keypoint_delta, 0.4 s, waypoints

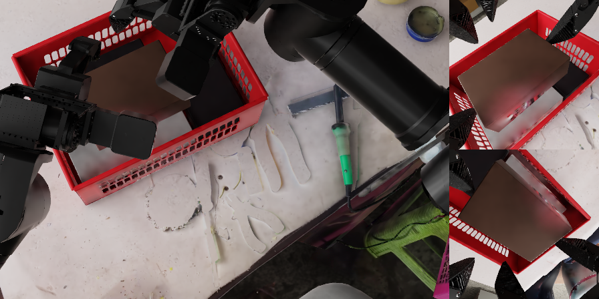R -116 864 424, -52 85 9, -79 -52 31, 92. L -193 865 363, 6 86 50, -26 50 -83, 92. Camera 1063, 0 95 30, 100 0 0

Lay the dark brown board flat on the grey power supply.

R491507494493500497495495495 L507506504502501503504499501
